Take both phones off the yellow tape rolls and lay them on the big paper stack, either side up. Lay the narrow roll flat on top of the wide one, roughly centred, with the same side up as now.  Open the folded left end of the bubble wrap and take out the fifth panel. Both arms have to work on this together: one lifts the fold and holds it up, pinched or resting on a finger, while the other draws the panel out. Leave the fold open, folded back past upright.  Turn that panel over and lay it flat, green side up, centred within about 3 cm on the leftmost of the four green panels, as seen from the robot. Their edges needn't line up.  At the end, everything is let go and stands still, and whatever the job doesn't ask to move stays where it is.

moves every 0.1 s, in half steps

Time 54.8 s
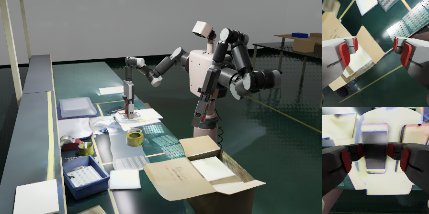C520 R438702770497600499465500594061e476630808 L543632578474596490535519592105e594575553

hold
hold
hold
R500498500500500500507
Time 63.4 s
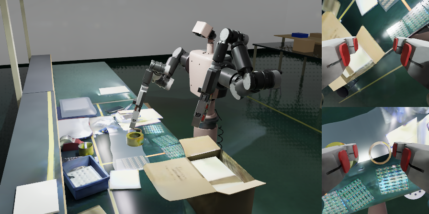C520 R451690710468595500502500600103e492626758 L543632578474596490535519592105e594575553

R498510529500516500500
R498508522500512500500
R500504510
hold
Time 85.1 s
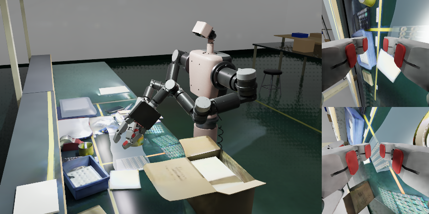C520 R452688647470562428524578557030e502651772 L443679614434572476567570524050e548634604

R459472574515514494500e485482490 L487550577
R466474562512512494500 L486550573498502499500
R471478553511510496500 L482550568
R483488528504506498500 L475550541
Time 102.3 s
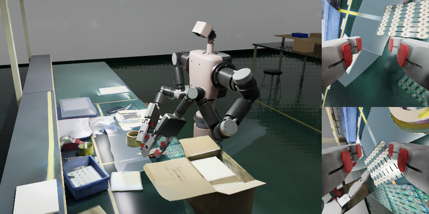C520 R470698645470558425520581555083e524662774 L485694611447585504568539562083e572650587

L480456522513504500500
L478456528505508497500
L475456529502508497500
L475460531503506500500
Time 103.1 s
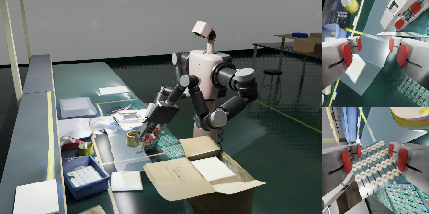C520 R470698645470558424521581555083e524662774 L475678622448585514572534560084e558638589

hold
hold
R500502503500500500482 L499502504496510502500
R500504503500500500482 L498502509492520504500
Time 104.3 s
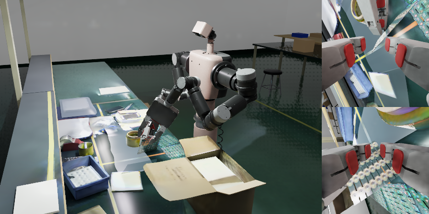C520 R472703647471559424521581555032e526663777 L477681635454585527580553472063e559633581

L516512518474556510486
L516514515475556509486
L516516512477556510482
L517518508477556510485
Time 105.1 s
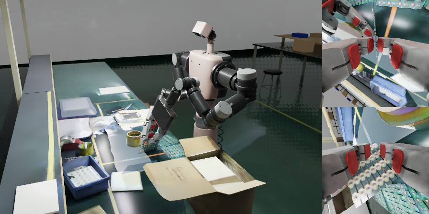C520 R472703647471559424521581555033e526663777 L483686638462588530543545422019e560630577

Re509500495 L502500494e506494489
hold
hold
hold
hold
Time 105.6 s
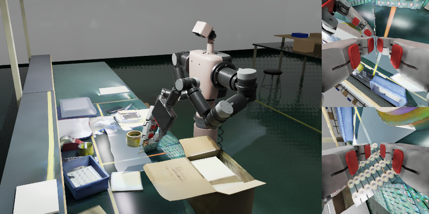C520 R472703647471559424521581555033e527663777 L483685637462587530543546422018e560629576

L502500501500500500495
L500500500500500500495
hold
hold
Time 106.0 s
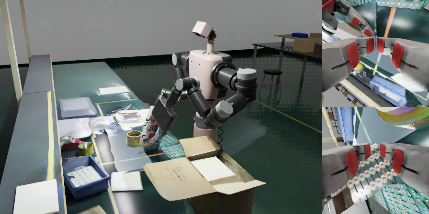C520 R472703647471559424521581555033e527663777 L483685637462587530543546422013e560629576

hold
hold
hold
hold
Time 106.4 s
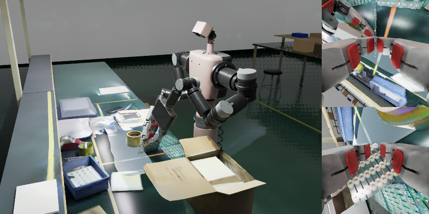C520 R472703647471559424521581555033e527663777 L483685637462587530543546422013e560629576

hold
hold
hold
hold
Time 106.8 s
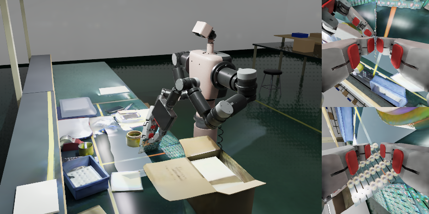C520 R472703647471559424521581555033e527663777 L483685637462587530543546422013e560629576

hold
hold
hold
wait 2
L500500500500500500495
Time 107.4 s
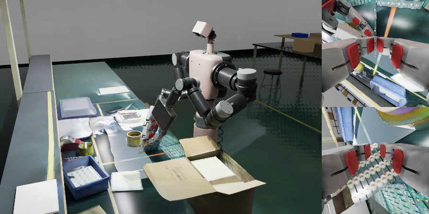C520 R472703647471559424521581555033e527663777 L483685637462587530543546422013e560629576

L500500500500500500495
L500500500500500500506
hold
hold
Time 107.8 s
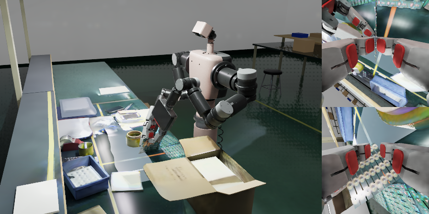C520 R472703647471559424521581555033e527663777 L483685637462587530543546422007e560629576

hold
hold
hold
hold
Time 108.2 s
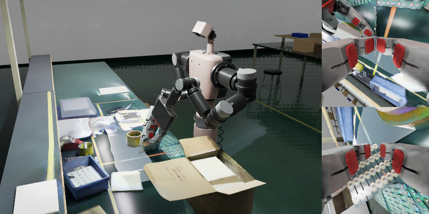C520 R472703647471559424521581555033e527663777 L483685637462587530543546422007e560629576

hold
hold
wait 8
R501490506 L508492493
R504482511 L514482486497498498500
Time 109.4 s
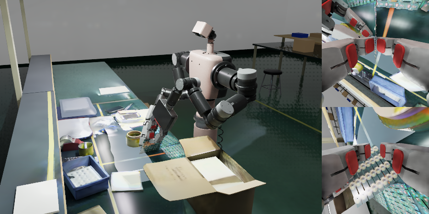C520 R472702648471559424522581554033e527663777 L485685636463588529544545422007e560628576

R508472519502498501512 L539480477487494490500
R512462527503496500512 L560478473480490484500
R514450534504494498525 L574480474473488479500
R513446541507492498522 L585484473470486474500
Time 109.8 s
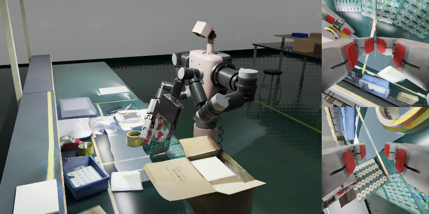C520 R475694655474562426521579558063e525663777 L499681629475596511557524421007e552619580

R513446536507492498524 L586488472468486472500
R512450530506494499517 L583490469467486474500
R506474515503498500505e494494488 L582498461470486474500e470460540
R499492502 L581504452470486474500e480468528
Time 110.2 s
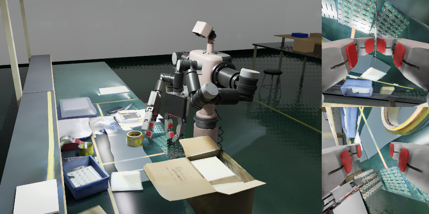C520 R477685660477564427519577561084e521661774 L518680621495599486567493426007e544610591

L579506445469486475500
L578506444471486475500
L566512455476488479500
L553516465481490482500e496502512
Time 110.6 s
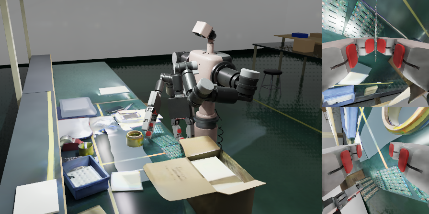C520 R477685660477564427519577561084e521661774 L532681611512594468571469437007e542609595

L529518480489494488500e499500502
L509518492
L502510497
hold
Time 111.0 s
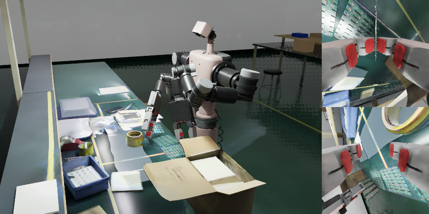C520 R477685660477564427519577561084e521661774 L536684609518592464571462440007e541610596

hold
hold
L481510511493502492508
L465520521487502487508
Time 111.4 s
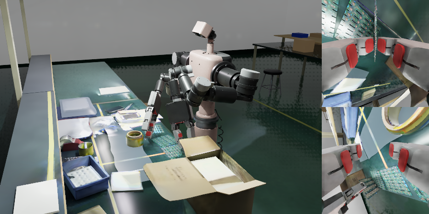C520 R477685660477564427519577561084e521661774 L534686610522590462568458441013e540610601

L462530526491500493500
L461538530e495526565
L466546529498498499506e500536558
L474552530500498500507
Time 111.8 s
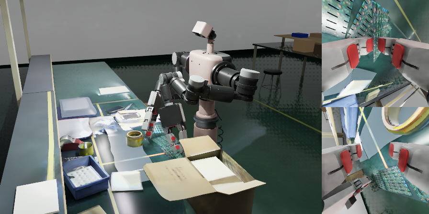C520 R477685660477564427519577561084e521661774 L525694616524588459568455442018e539614615

L479550519500500500506
L484548513e514548547
L490536513498500499510
L491526511500500500508
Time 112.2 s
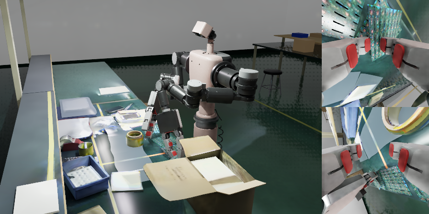C520 R477685660477564427519577561084e521661774 L522704620524588459567455442032e541621624

L490512513500500500511
L487502513500498500509e506502541
L486498514500500500505
L486496517
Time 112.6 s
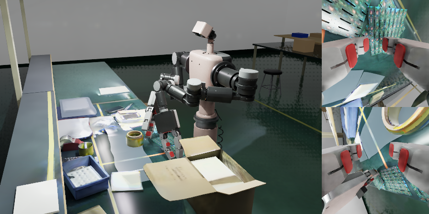C520 R477685660477564427519577561084e521661774 L519704621524588458568454443043e541621630

L491496508
hold
hold
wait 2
L498484499
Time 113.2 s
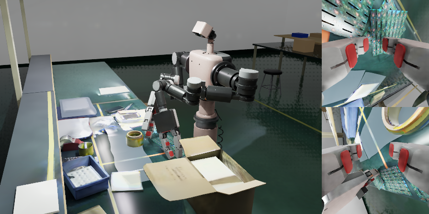C520 R477685660477564427519577561084e521661774 L518703622524588459567454442044e542620632

L494470498
L489452488503506505505
L488438480505510509505
L484436472513518516524e499516428
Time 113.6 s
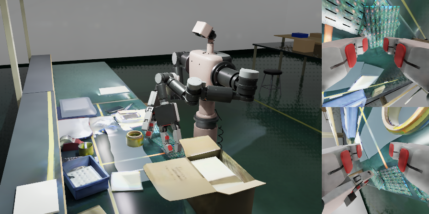C520 R477685660477564427519577561084e521661774 L516692619517590460565459436057e540618626

L480430458517526521523e506522413
L490464477511514512530
L498492493505502504523
L500500500502500501507
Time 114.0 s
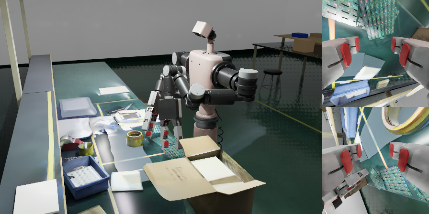C520 R477685660477564427519577561084e521661774 L514685615506593465562469428095e541620616

hold
hold
hold
hold
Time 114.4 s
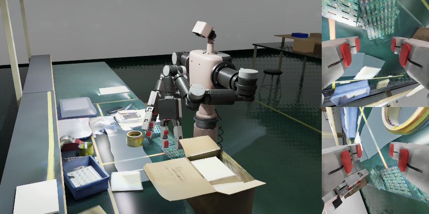C520 R477685660477564427519577561084e521661774 L514685615506593465562469428095e541620616

hold
hold
hold
hold
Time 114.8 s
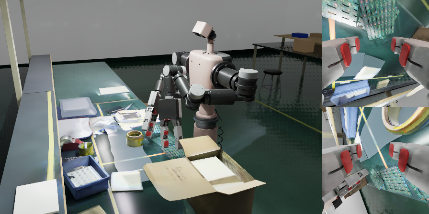C520 R477685660477564427519577561084e521661774 L514685615506593465562469428095e541620616

hold
hold
hold
hold
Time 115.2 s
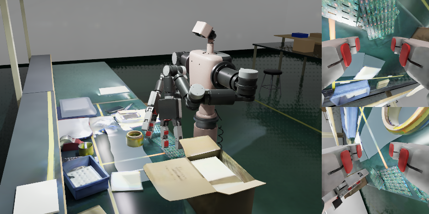C520 R477685660477564427519577561084e521661774 L514685615506593465562469428095e541620616

done
